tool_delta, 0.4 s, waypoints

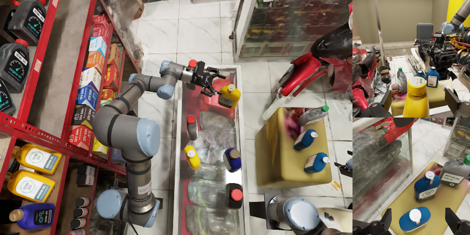R 684 1192 205, -39 77 51, 80 1 60, 88. L 137 1042 544, 94 24 -25, -25 0 -97, 88. Camera 1246, -9 93 35, 100 10 0

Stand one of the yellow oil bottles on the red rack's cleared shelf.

R500500500500500500499 L439500540
